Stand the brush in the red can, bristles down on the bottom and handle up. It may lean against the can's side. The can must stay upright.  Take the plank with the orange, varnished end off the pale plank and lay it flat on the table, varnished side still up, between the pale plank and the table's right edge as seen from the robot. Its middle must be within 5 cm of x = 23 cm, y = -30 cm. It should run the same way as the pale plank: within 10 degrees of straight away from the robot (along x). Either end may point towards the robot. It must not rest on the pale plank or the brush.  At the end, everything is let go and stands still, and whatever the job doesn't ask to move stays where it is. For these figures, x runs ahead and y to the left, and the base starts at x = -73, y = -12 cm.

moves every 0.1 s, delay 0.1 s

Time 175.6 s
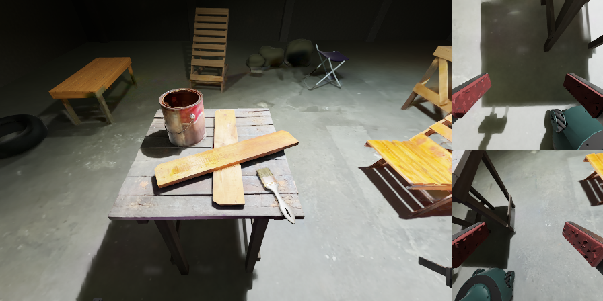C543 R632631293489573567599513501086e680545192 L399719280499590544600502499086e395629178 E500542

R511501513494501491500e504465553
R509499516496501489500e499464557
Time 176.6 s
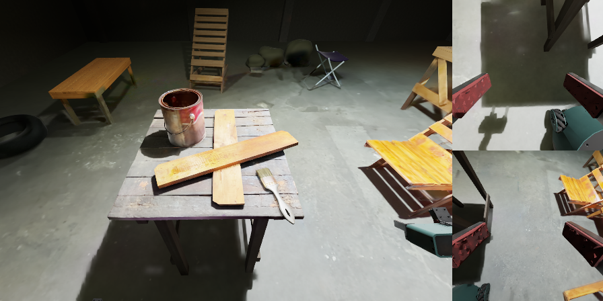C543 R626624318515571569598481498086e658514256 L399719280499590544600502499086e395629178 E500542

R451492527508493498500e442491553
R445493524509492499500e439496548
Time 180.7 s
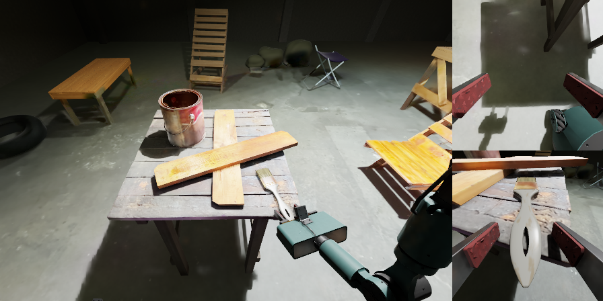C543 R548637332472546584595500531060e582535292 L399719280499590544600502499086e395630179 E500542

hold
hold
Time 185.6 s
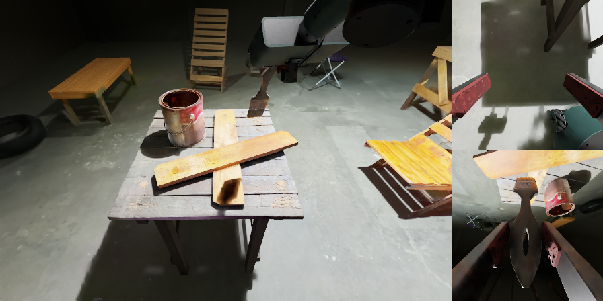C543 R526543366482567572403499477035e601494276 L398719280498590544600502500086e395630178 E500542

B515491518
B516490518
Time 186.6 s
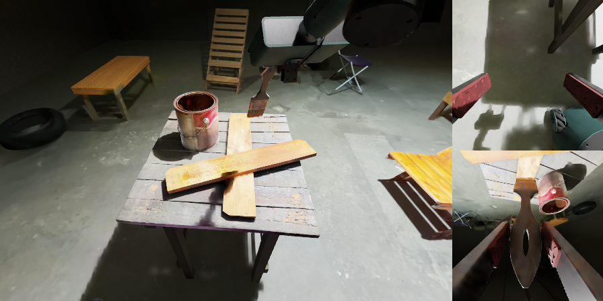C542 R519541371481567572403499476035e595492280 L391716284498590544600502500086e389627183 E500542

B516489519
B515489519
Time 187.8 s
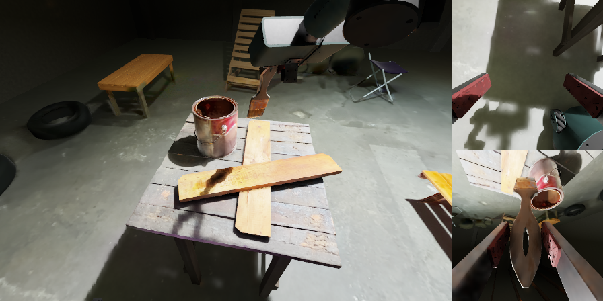C543 R522543367482567572403499477035e597494276 L394718281499590544600502500086e390629179 E500542

B515489518
B515490518
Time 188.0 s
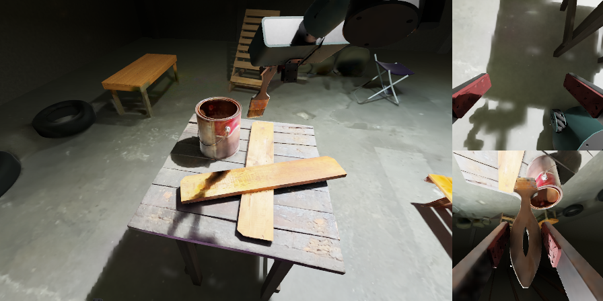C542 R526548368482567572403499477035e601499277 L397724282499590544600502500086e394634180 E500542

B515490518
B515490518
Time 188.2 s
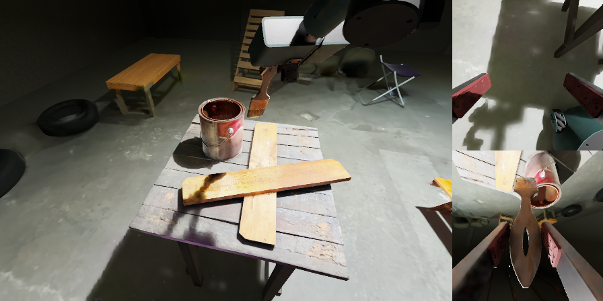C542 R526548368482567572403499477035e601499277 L397724282499590544600502500086e394634181 E500542

B515489518
B515489518
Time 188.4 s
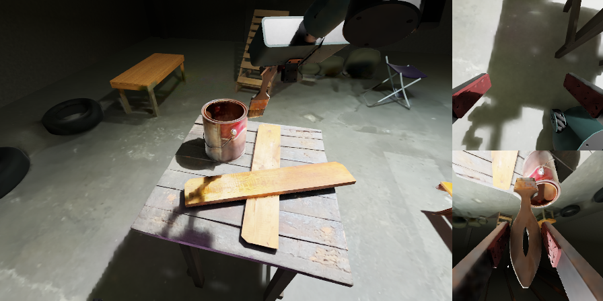C542 R524543364482567572403499477035e600494273 L396718278499590544600502500086e393629176 E500542

B515489519
B515489519
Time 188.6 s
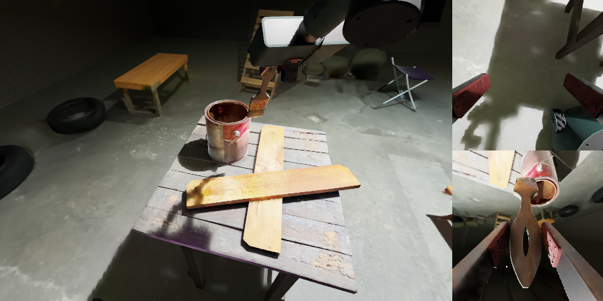C543 R519545365482567572403499477035e593496274 L390720280499590544600502499086e387631178 E500542

B515489518
B515490518
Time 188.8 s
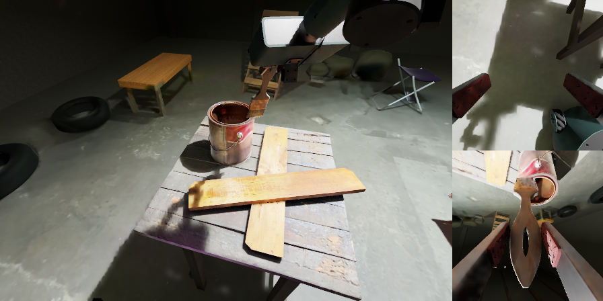C542 R524544366482567572403499477035e600495275 L396719280498590544600502500086e393630179 E500542

B515490518
B515490518
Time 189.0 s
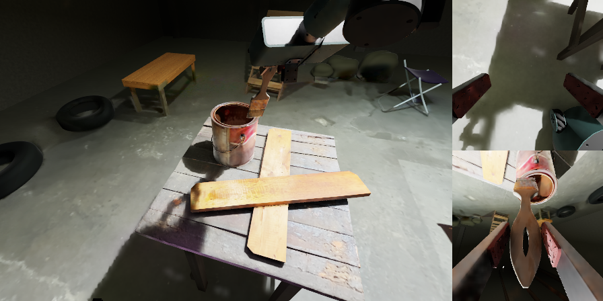C542 R524544366482567572403499477035e600495275 L396719280499590544600502500086e393630179 E500542

B515489519
B515489519
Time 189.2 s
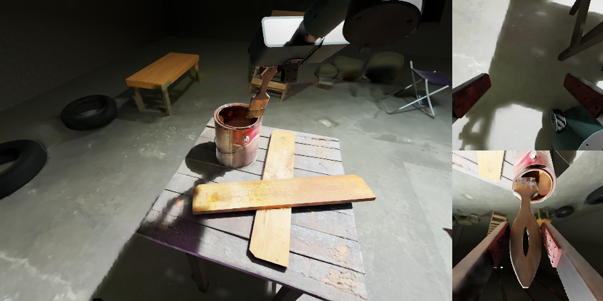C542 R519540367482567572403499477035e594492275 L390716281499590544600502499086e386627180 E500542

B515489518
B515489518
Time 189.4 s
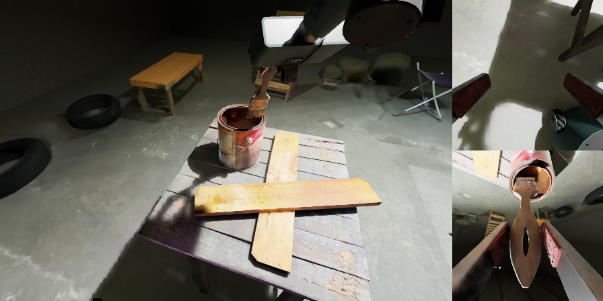C542 R521540367482567572403499477035e596491275 L393715280499590544600502500086e389626179 E500542

B515489518
B515489518
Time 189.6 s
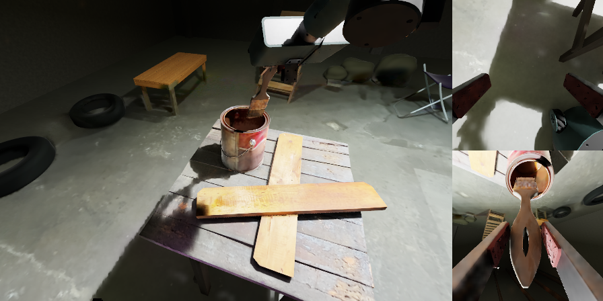C542 R526543368482567572403499477035e600495277 L397719282499590544600502499086e394630181 E500542

B515490518
B515490519
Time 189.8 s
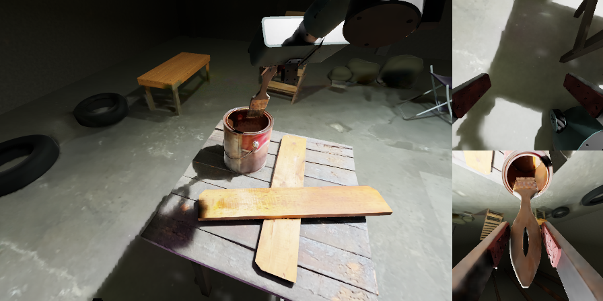C542 R524541370481567572403499476035e600492279 L397717283498590544600502500086e394627181 E500542

B511492513
B507495508
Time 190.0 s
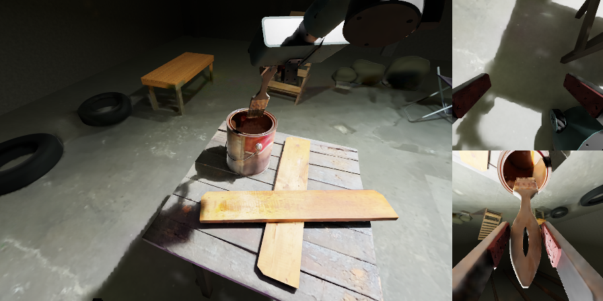C543 R528540371482567572403499477035e603491279 L400716285499590544600502499086e396626184 E500542

hold
hold
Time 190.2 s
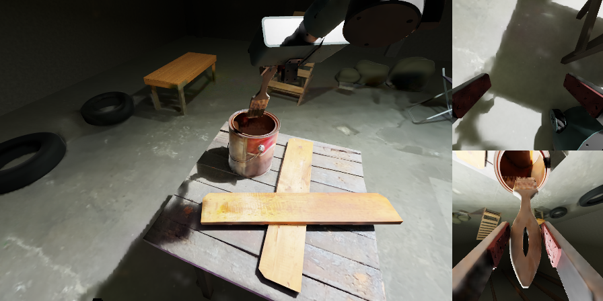C542 R526540369483567572402499478035e600492276 L397716284499590544600502498086e392627183 E500542

hold
hold
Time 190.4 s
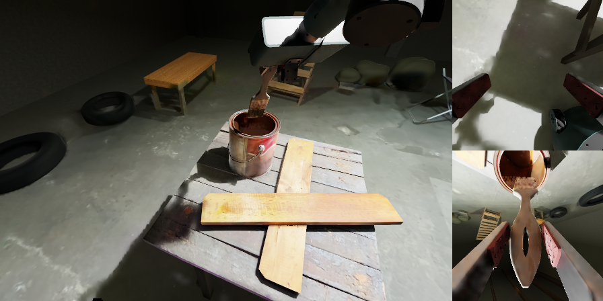C542 R526540368483567572402499478035e600492277 L397716284499590544600502498086e392627182 E500542

hold
R499514506499500499490e496507506
R498549519495500499490e490524521
R498590528490501498490e483545534
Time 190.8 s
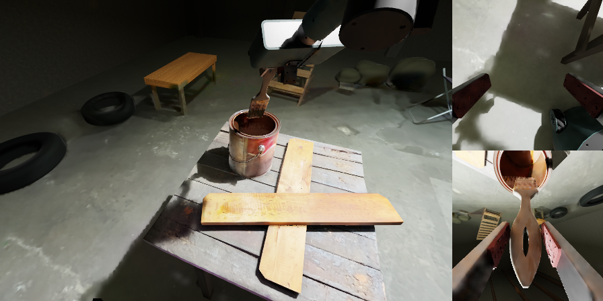C542 R526548372483569571402499478035e598497280 L397716284499590544600502498086e392627183 E500542

R498612526488500497490e479558537
R497606517489499497490e481556530
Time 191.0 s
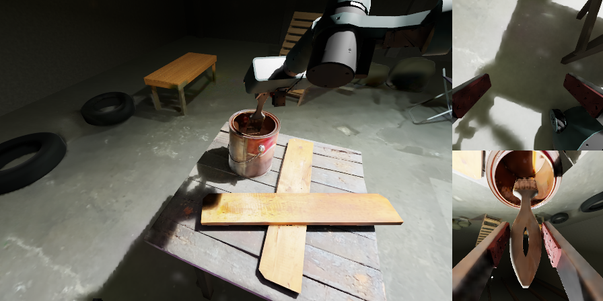C542 R526571379485575565402499479035e594507287 L397716284499590544600502498086e392627183 E500542

R497572507492500498490e487539518
R498531501497500500490e494517507
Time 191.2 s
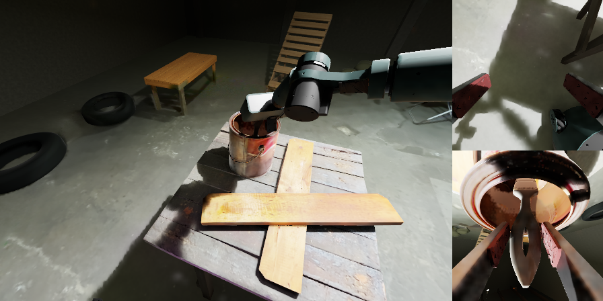C542 R526589380487579559402500479035e592515292 L397716284499590544600502498086e392627182 E500542

R499506500
hold
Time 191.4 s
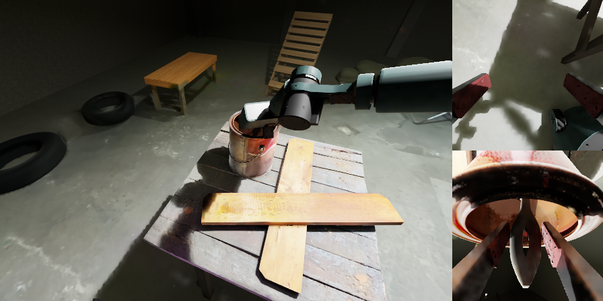C542 R525590380486579560402499478035e591517292 L397716284499590544600502498086e392627182 E500542

hold
hold
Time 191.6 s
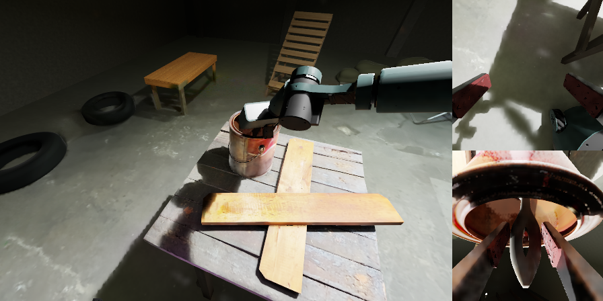C542 R525590380486579560402499478035e591517292 L397716284499590544600502498086e392627182 E500542

R500500500
R500502500
R500502500
R501502500e491491495
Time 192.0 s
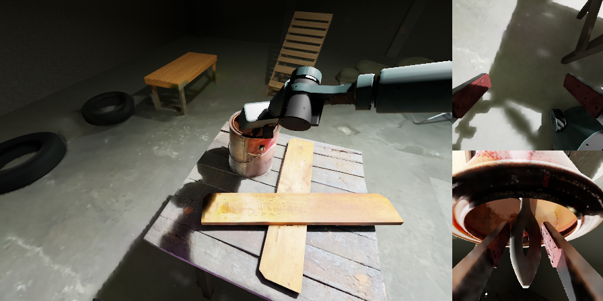C542 R525590381486579560402499478035e591517292 L397716284499590544600502498086e392627182 E500542

R501503500e489490494
R499501501
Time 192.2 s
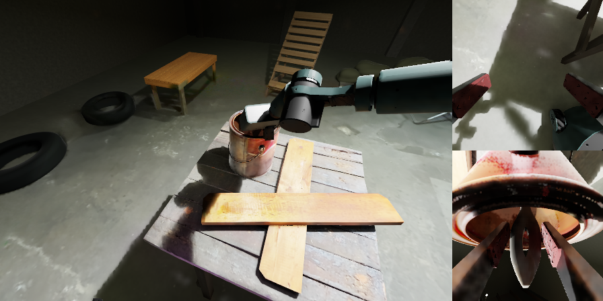C542 R526591380486579559402499478035e590515291 L397716284499590544600502498086e392627182 E500542

R500502500
R500502500
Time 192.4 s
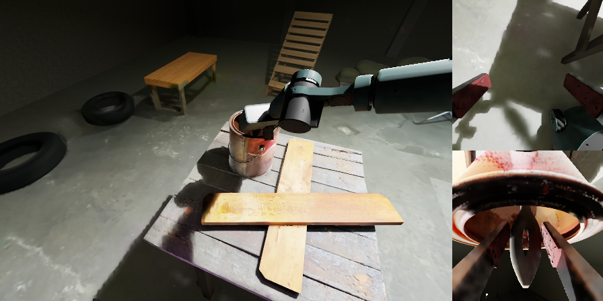C542 R526591380486579560402499478035e589515291 L397716284499590544600502498086e392627182 E500542

R500502500
R500502500e494497498
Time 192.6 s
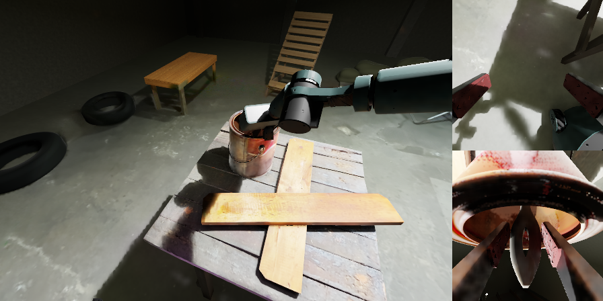C542 R526591381486579560402499478035e589514291 L397716284499590544600502498086e392627182 E500542

R500503500e494497498
R500503500
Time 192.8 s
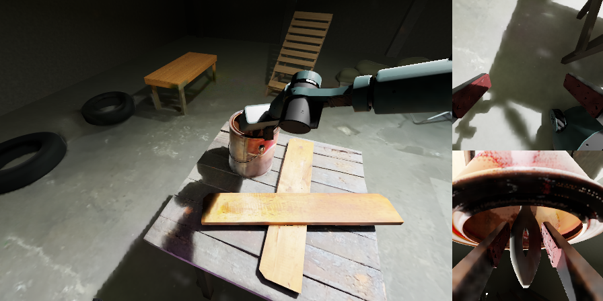C542 R526592381486579560402499478035e588514290 L397716284499590544600502498086e392627182 E500542

R500500500
R500500500
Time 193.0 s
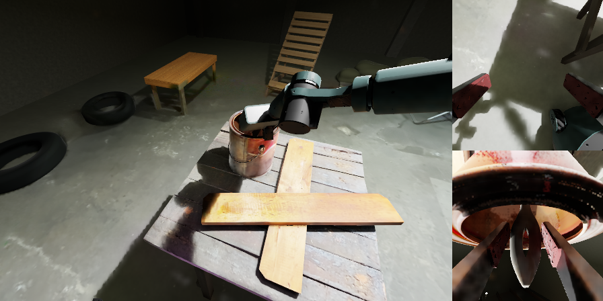C542 R526591381486579560402499478035e588514290 L397716284499590544600502498086e392627182 E500542

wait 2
R500501500500500500522
R500500500500500500522
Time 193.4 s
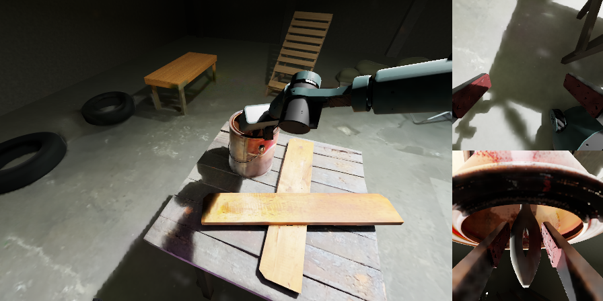C542 R526592381486579560402499478039e588514290 L397716284499590544600502498086e392627182 E500542

R500500500500500500516
hold
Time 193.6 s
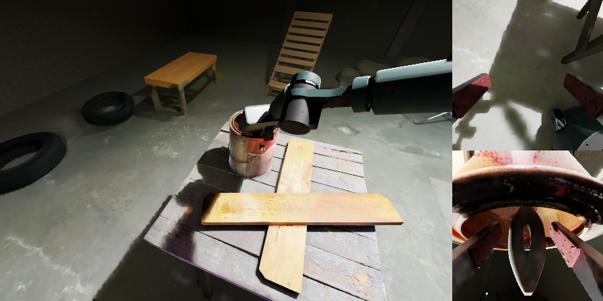C542 R526592381486579560402499478056e588514290 L397716284499590544600502498086e392627182 E500542

hold
hold
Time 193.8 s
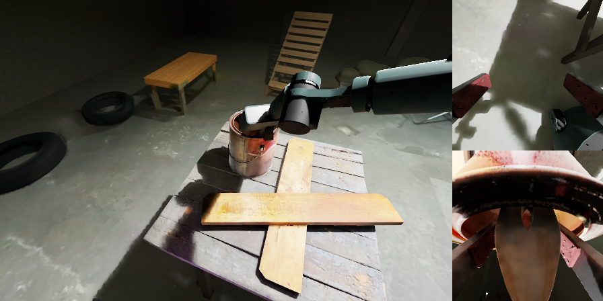C542 R526592381486579560402499478056e588514290 L397716284499590544600502498086e392627182 E500542

R501479496
R502458492
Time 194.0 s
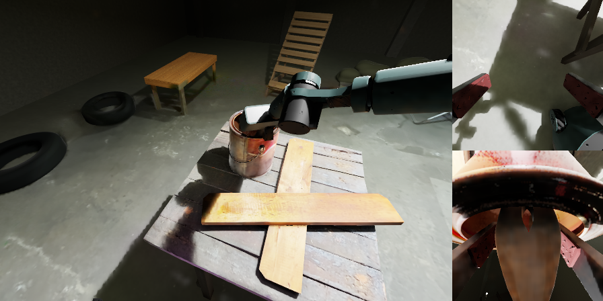C542 R525590380486579559402499478056e588512289 L397716284499590544600502498086e392627182 E500542

R506449485501500500530
R512451479500500500530
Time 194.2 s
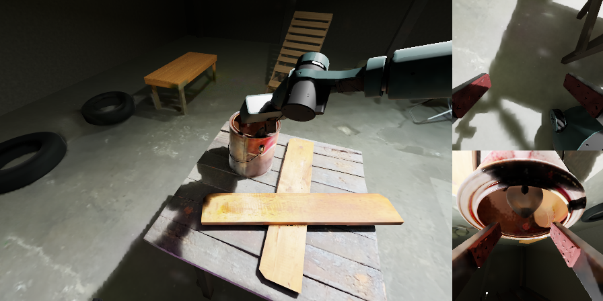C542 R526579377486579560402499478069e591506287 L397716283499590544600502498086e392627182 E500542

R515451477500500500516
R515451477e515463473
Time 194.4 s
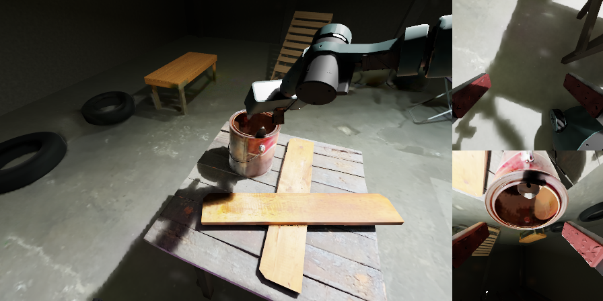C542 R530569372486579560402499478085e594499282 L397716283499590544600502498086e392627182 E500542

R509472487e506476481
R503492497
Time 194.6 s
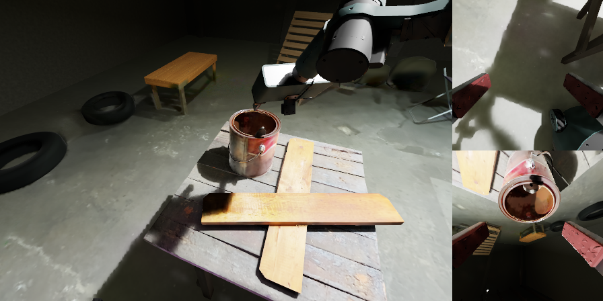C542 R532561369486578560402499478085e596494278 L397716284499590544600502498086e392627182 E500542

hold
hold
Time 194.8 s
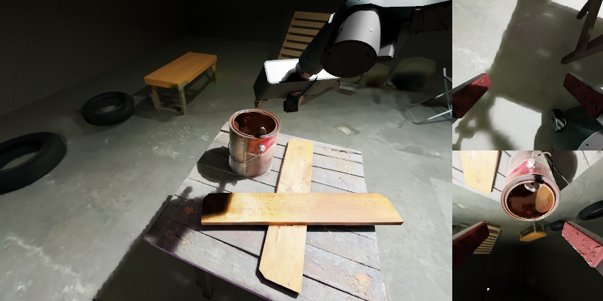C542 R532561368486579560402499478085e596493278 L397716284499590544600502498086e392627182 E500542

hold
R501504499500500499500e499501501
R507515495499500494500e497502502
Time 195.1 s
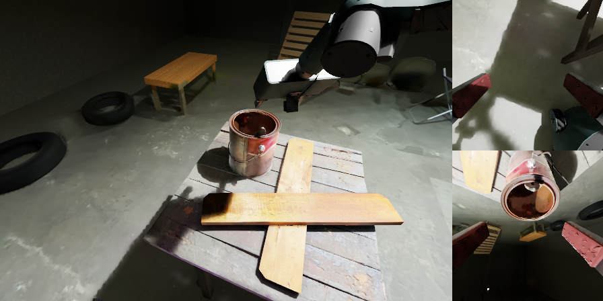C542 R532562368486579560402500478085e596494278 L397716284499590544600502498086e392627182 E500542

R516529490499499487500e494504503
R525540486499499481500e492506505
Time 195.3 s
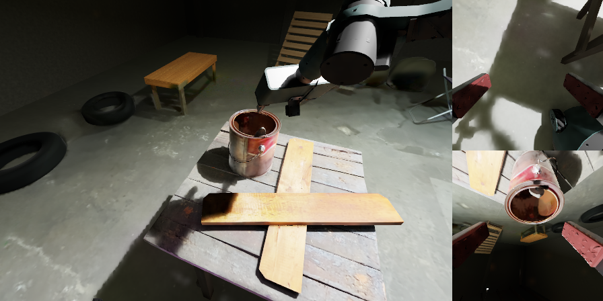C542 R536567367493580560403508478085e595494278 L397716284499590544600502498086e392627182 E500542

R533546481499498475500e489509506
R539548478500497471500e487510507
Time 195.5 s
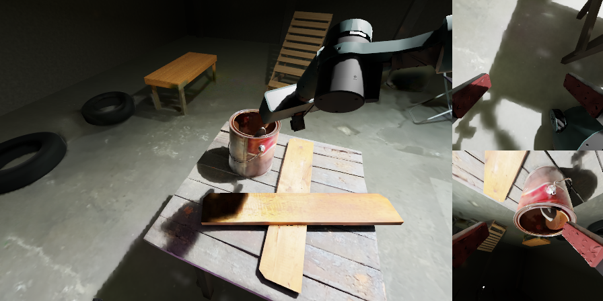C542 R543577363508580559406526477085e593496280 L397716284499590544600502498086e392627182 E500542

R543546477502495469500e485512507
R544541476503493468500e485513507
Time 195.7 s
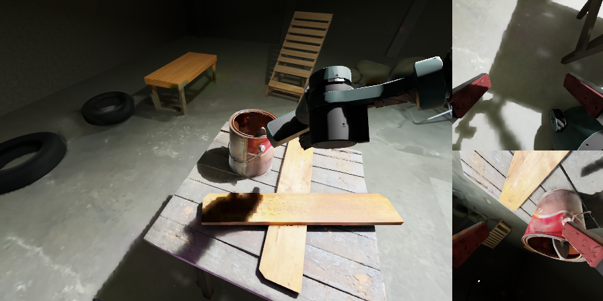C542 R552587358524576561415547475085e590498281 L397716284499590544600502498086e392627182 E500542

R542533476505490468500e484515508
R537526476507487469500e483516507
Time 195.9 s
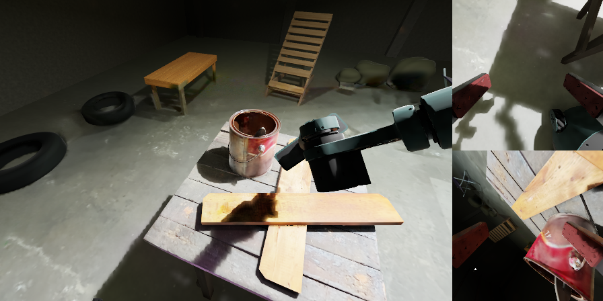C542 R561595353537566565431567472085e587501283 L397716284499590544600502498086e392627182 E500542

R529521476508485471500e482517507
R520516475507482474500e482518507
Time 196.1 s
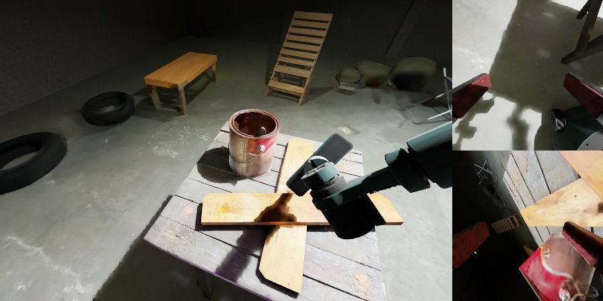C542 R568599348543553573451582470085e583505284 L397716284499590544600502498086e392627182 E500542

R511514473506479478500e484518506
R503512470506478483500e484518505
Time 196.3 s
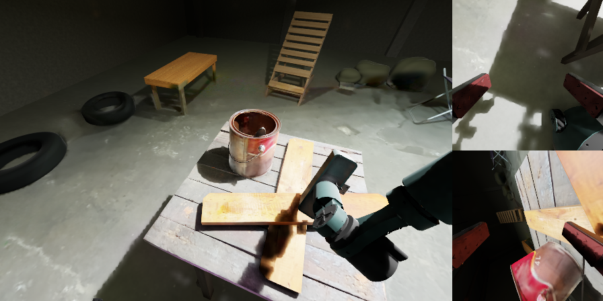C542 R571602342539542582470590469085e580509285 L397716284499590544600502498086e392627182 E500542

R497511467504478488500e485518504
R493511466502479491500e486516503
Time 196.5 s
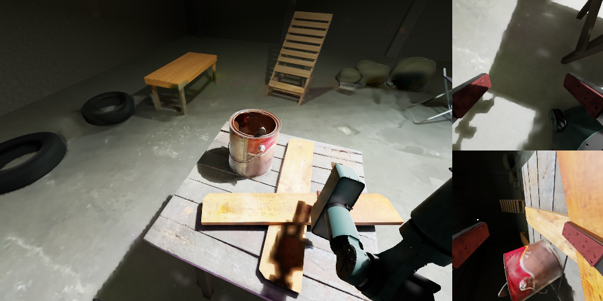C542 R570604335529535589484593468085e577512286 L397716284499590544600502498086e392627182 E500542

R491510465500481494500e487516503
R490509466498483497500e489514502
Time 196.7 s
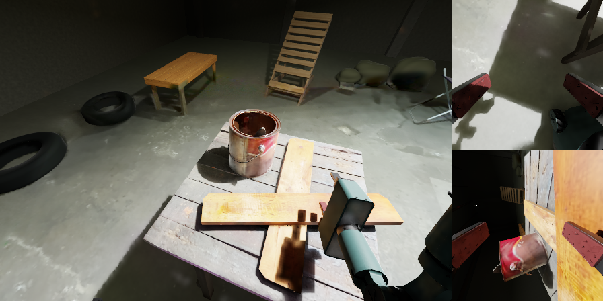C542 R568606328517534593493594467085e574515287 L397716284499590544600502498086e392627182 E500542

R491507469498486499500e491512502
R492505474498489501500e492511501
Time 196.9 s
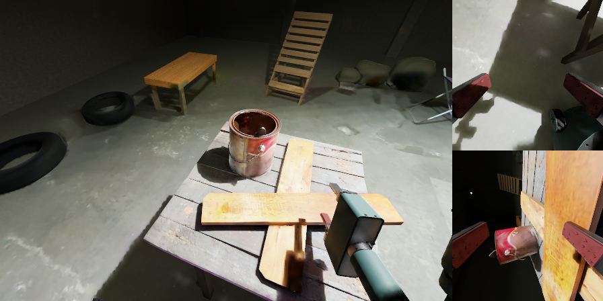C542 R566608321508535593497594465085e572518287 L397716284499590544600502498086e392627182 E500542

R494504480498492501500e495507501
R497502488498495500500e497504501
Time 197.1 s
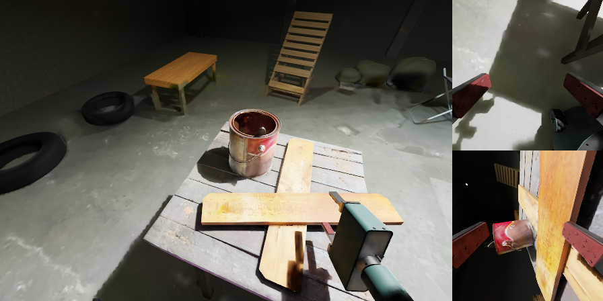C542 R565608317502536593499593464085e571519287 L397716284499590544600502498086e392627182 E500542

R499501496e499501500
hold
